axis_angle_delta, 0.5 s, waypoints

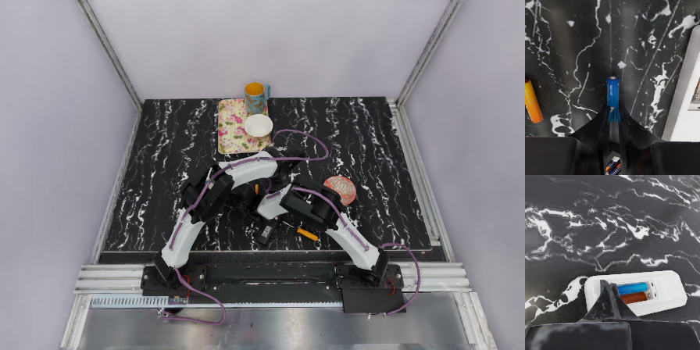R 286 233 40, 33 92 -21, 88 -22 41, 0. L 308 -25 16, 32 -1 -95, 0 -100 0, 9. Camera -176 14 958, 50 1 -86, 0 -100 -1

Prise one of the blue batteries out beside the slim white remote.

right position: -0.3 -1.0 -2.8; rotation: -0.91 0.41 0.05 4.7
left position: 0.1 0.2 0.7; rotation: -0.18 -0.76 0.62 0.8; gripper: 2.4
